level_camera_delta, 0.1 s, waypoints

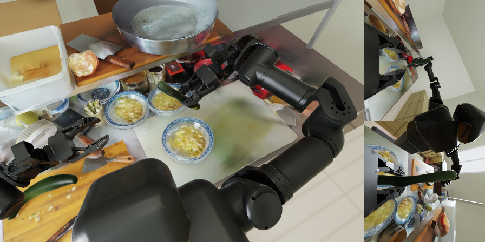R 2 564 469, -76 48 -44, -51 -1 86, 32. L -246 521 318, 85 -7 53, 52 34 -79, 54. Camera 819, 0 83 55, 100 0 0

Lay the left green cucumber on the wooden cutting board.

R408490448492496539469 L532491517501502496499
